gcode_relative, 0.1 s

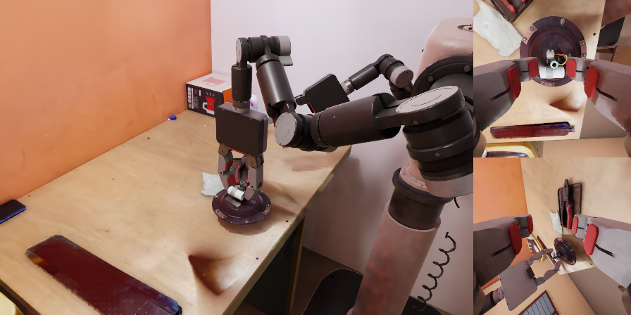R 481 -7 170, 63 53 -57, -59 -16 -79, 89. L 451 268 104, -1 0 -100, -100 10 1, 51. Camera 9 976 752, 46 -71 -54, -84 -55 1

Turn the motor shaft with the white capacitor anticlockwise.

T1 G91 G1 X0.0 Y0.0 Z0.0 A0.0 B0.0 C0.0 S89.2
T2 G91 G1 X-1.1 Y0.8 Z-1.0 A0.1 B0.1 C3.5 S49.2
